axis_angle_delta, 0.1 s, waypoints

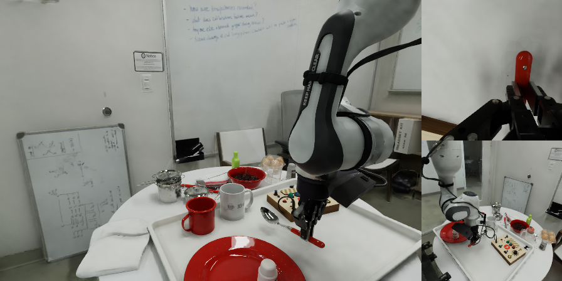R 446 44 58, 3 1 -100, -15 99 1, 14. Camera 128 485 429, 85 -46 -24, -48 -88 -2

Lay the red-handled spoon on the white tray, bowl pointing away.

position: -0.7 0.0 -1.6; rotation: -0.01 -0.16 -0.99 6.8; gripper: 0.0
